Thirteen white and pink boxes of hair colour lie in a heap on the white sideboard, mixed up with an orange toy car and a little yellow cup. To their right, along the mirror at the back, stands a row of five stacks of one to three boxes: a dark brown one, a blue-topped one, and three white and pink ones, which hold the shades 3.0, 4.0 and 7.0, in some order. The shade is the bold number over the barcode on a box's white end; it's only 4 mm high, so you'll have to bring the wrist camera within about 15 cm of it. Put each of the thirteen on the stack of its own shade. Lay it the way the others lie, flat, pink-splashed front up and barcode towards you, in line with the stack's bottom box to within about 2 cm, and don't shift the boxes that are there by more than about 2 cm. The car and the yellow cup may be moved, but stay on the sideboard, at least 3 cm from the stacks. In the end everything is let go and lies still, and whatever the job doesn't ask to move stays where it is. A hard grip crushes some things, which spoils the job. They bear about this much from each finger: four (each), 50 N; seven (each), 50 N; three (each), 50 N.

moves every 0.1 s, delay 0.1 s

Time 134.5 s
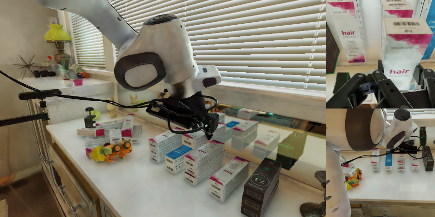C517 R528565380536587533433499574045e411452322

R508507513
R507506512
R506506511
R505507511
R505508509
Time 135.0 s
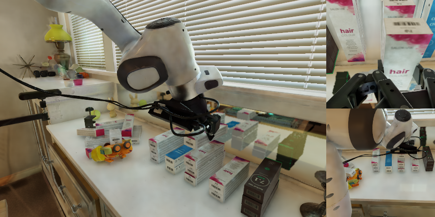C517 R529565381536587534433499574045e413453323

R503507506
R502504503
hold
hold
R498498500
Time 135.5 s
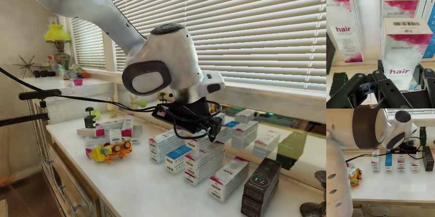C517 R530567383536587534433498574045e415455324

R497498500
R497499499
R497499499
R497498499
R498498499
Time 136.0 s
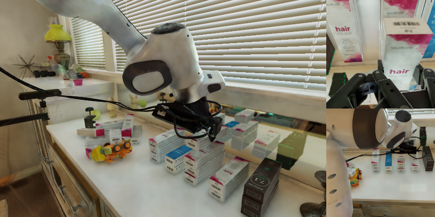C517 R530567383535587535432498574045e415455324

R498498499
R498498499
R498498499
R498499499
R498499499
R498500499
R498501498
R498501498
R498501498
hold
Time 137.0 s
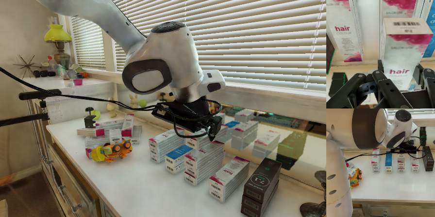C517 R530567383535587535432498574045e415454324

hold
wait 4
R501506501
R502511502500498500490
R502519502
R504526503499497500490
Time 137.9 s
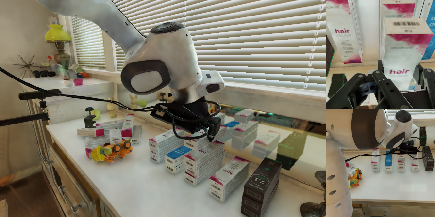C517 R528568383534587535431497573045e415454324

R505527503
R507525503
R509517504
R510510504
R510506505
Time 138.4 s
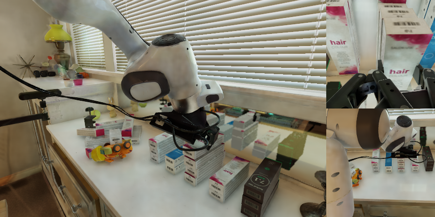C517 R527574382532588535430497571045e417456325

R510504505
R510504505501501498520
R510504505501501498520
R510505504500501499520
R508505503500501499514
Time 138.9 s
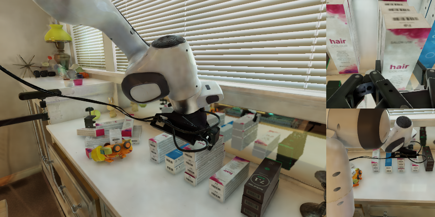C517 R528574383533587536430498571061e418456325

R503500500
R499494497
R491479492
R484466487
R465458489503506505500
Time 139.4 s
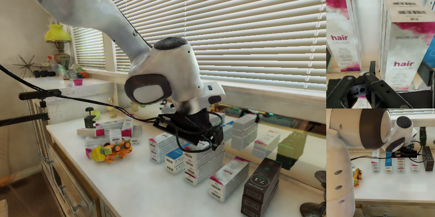C517 R531572383535587536430499572065e417456324

R445457491505512511500
R426467500509520519500
R416477506511527524500
R417488509512531527500
R422496509512533529500
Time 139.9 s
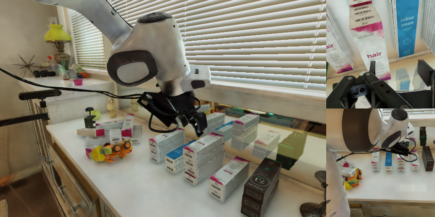C517 R514561387529587539452478585065e406450319

R429501508511535530508
R434502508511536531508
R437503510510537531506
R438502512510537531500
R438502513509537532500
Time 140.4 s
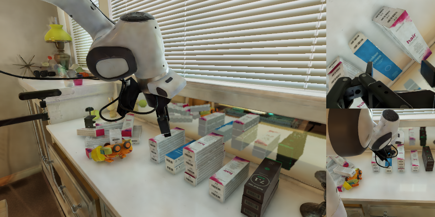C517 R497563393517589542499458591073e399447317

R439502513508536532500
R439501513506536533500
R439501512505536533500
R437501513504536534500
R436502514503536534500
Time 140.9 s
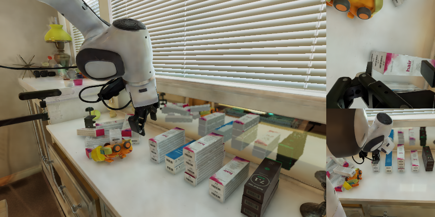C517 R481565401503589546554460574073e396446316

R432502515502536534500
R429502516501535534500
R430502516500530530500
R432501514499525526500
R444500508498518519500
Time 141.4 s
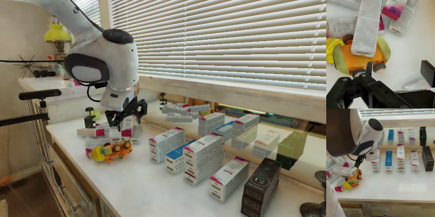C517 R461567411491586550590485542073e393445317

R456498503498513514500
R470497497499508509500
R480496493499505506500
R485496491500504504500
R487496491500503503500
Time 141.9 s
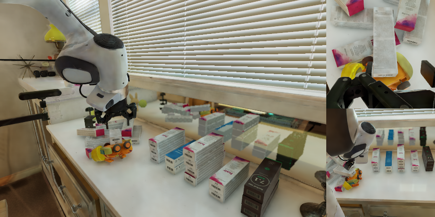C517 R451568415486585551595497531073e391445316

R487495491499502503500
R487495491499502503500
R488495492
R490496493
R494498495
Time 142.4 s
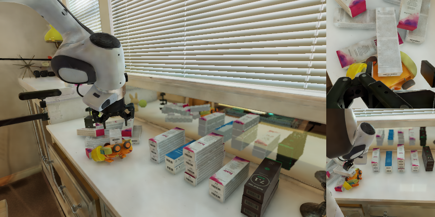C517 R449567413486585551596499529073e390445315

R498499497
hold
R502502500
R502502501
R502502502
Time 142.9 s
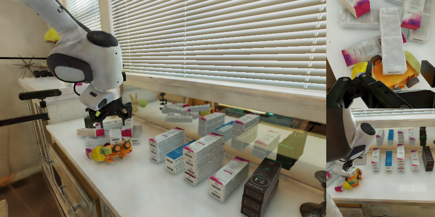C517 R448567412485584551596500529073e388444313

R501502502
R502502503
R502502503
R502502502
R502502502
R502501503
R502501503
R502500502
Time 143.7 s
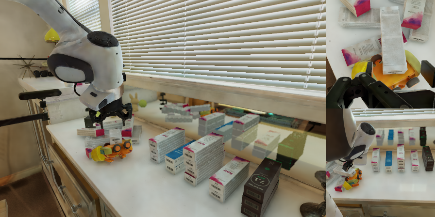C517 R448567412484585551596500529073e389444314

hold
hold
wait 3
R499506503
R498512507
R496526517
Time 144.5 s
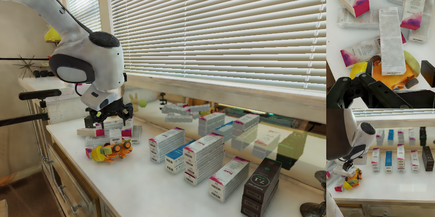C517 R448568413484585551596501529073e390445316

R494539526501500499500
R495542529
R496543527
R500533521
R503524517
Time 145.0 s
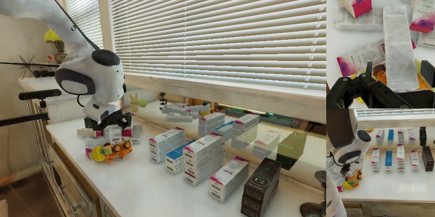C517 R444581420483585550595502530073e396448324

R505513511502500497500
R504505507502500497500
R503501504502501497500
R503500503502501497500
R502500502502501497460
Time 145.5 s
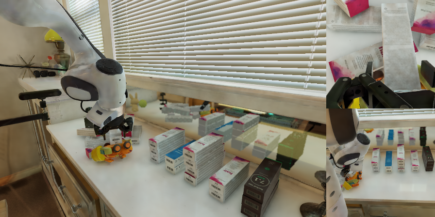C517 R445584423483585550595502530073e399450329

R502500502501501498460
R501501501501500498460
R500501500500500499460
R500501499500500499460
R500501499500500500460
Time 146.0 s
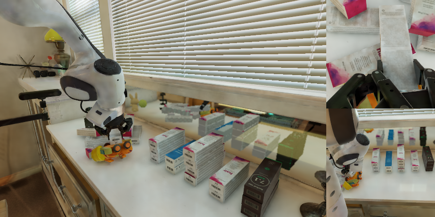C517 R446583423485584551596499530046e399450329

R500501499500500500460
R500501499500500500460
R500501499
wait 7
R500497497
R500493496
R501482493
R502471490
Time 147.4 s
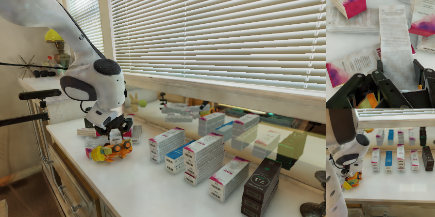C517 R446583423485584552596499530046e398449328

R504459485496499498490
R504450482493498497490
R502448480490497496490
R500451478488497495490
R499461479489498496490
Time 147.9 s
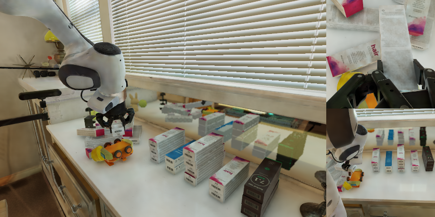C517 R449572421489589544594495533046e394447322

R498471480490499497490
R498482483493500499490
R498489485495500501490
R497492487497500501490
R498493488497501501490
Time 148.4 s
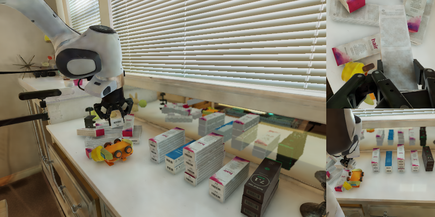C517 R450566418492592538593494535046e390445317

R498493489497501501490
R498492490
R498492491
R498493494
R498496496
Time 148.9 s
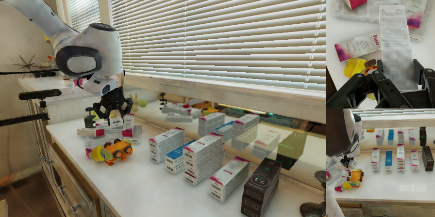C517 R449565416491593536594495535046e389445316

R498499498
hold
R500502501
R501502502
R501501503
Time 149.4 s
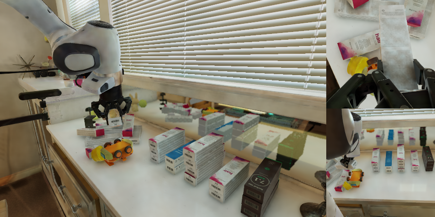C517 R449564415491593535594496534046e388444315

R501501503
R501501503
R501501503
R501501503
R501501503
R501501503
R501501503
R501501503
R502501502
R502500502
R501500501
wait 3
R503495496498499499490
R506489491495498497490
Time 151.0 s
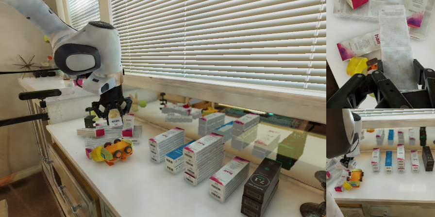C517 R449565416491593535594496535046e388445315

R511480483487496493490
R514472475481494490490
R517467468474493486490
R517464465469492483490
R518467463465491481490
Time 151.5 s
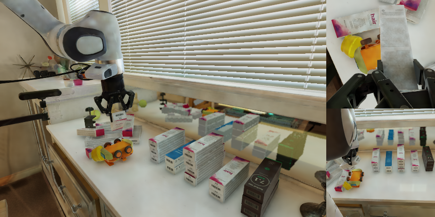C517 R454559410502599514590492544046e387444314

R519470463463491479490
R522479462462490479490
R525489463462490479490
R526509464462490480490
R525525466462490481490
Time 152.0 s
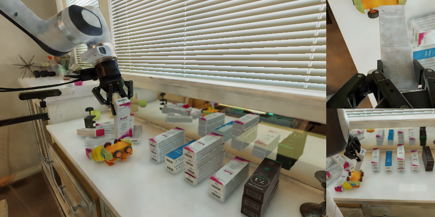C517 R464550393535587466579492561046e388445318

R518543475470493486490
R512555483478495491490
R506551491487497496490
R503543494492499499490
R500528497496499500490
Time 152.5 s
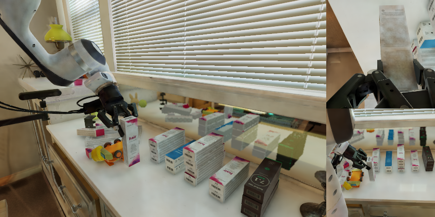C517 R469566386548570448574498567046e397450329

R500517500
R500507501
R499503501
R499500501
hold
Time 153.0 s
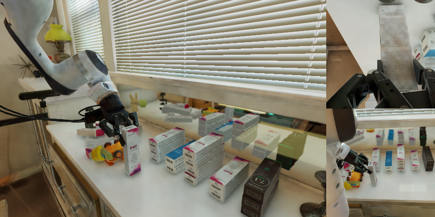C517 R469572386549569446575499567046e401452333

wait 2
R499501500499499501540
R499501499499499501540
R500501499499499501540
R500501498499499501534
R500501499500499501524
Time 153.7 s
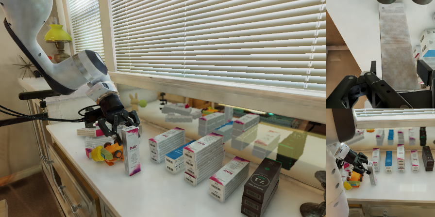C517 R469572386549569446574500567072e400452333

R499501499500500501515
R499501499500500501505
R499501499
R499501499
R498501499
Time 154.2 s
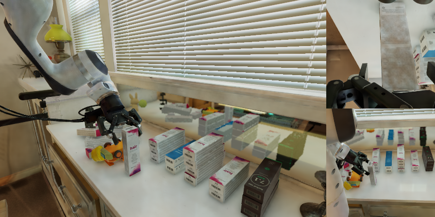C517 R469572386549569446574500568087e400452333

R498501499
R498501499
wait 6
R499498499503500502500
R499496499506500505500
R498493497513500512500
R498489493519500518500
R499488491526500523500
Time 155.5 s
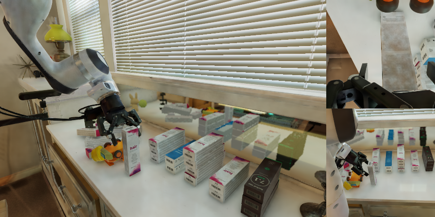C517 R467574388542577452574501567087e400451331

R500490490530499525500
R500493491530499525500
R500497492529499524500
R499500495527499523500
R499502498526499522500
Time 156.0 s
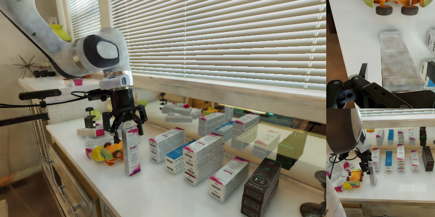C517 R468572387510598486575502567087e395446318

R499503500526498522500
R499503502527498523500
R500504502528498525500
R499507503529498528500
R499509504530497530500
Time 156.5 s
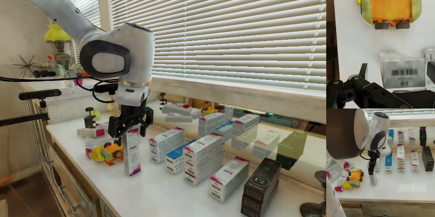C517 R468572387478594527575498566087e400447315

R501509507532497532500
R503511508532497532500
R504511508533497532500
R503512507529497529500
R502511506526497526500
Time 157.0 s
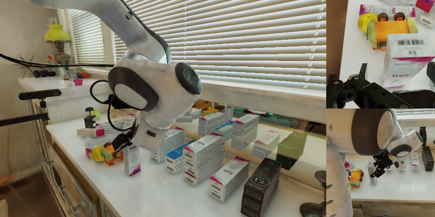C517 R467575386448561560575498566087e416454317

R500508506520497520500
R499504506514497516500
R499499506509497511500
R499495506505497507500
R499493506503497505500
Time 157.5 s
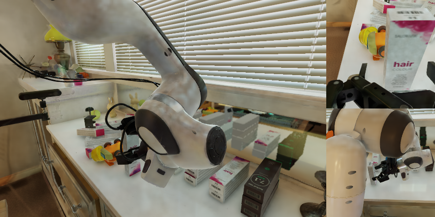C517 R468579386440541568575498567087e430463317

R498492505502498504500
R497493504501498504500
R496495503501498504500
R497497502500498504500
R499499501500499503500
